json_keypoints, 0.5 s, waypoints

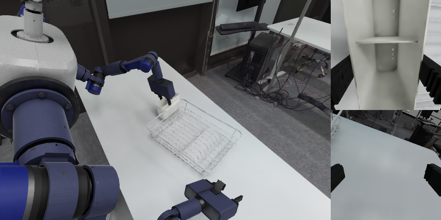R 443 -433 129, 92 0 -38, 12 -95 30, 82. L 509 134 112, 20 -8 -98, 28 -95 13, 53. Camera 80 -602 822, 37 64 -67, 87 -50 0
{"right": {"points": [331.7, -433.0, 175.1, 436.3, -385.0, 113.8, 448.8, -481.5, 144.5]}, "left": {"points": [484.0, 143.4, 229.5, 519.0, 99.4, 117.3, 498.1, 169.0, 107.4]}}

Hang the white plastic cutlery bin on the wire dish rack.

{"right": {"points": [331.7, -432.9, 175.2, 436.3, -385.0, 113.8, 448.8, -481.5, 144.5]}, "left": {"points": [483.4, 142.5, 223.7, 517.8, 100.0, 111.2, 497.9, 166.4, 101.8]}}
